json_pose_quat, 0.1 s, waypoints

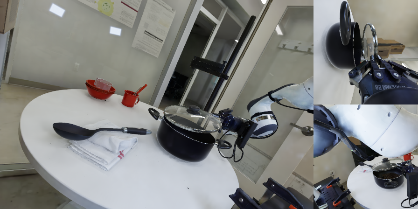R 529 -248 178, 25 97 3, 0 -3 100, 16. Camera 133 454 315, 72 -65 -24, -55 -75 38
{"arm": {"position": [0.529, -0.248, 0.178], "rotation": [0.088, 0.091, 0.691, 0.711], "gripper": 0.016}}

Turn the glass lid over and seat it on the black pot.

{"arm": {"position": [0.527, -0.249, 0.165], "rotation": [0.080, 0.080, 0.703, 0.702], "gripper": 0.000}}
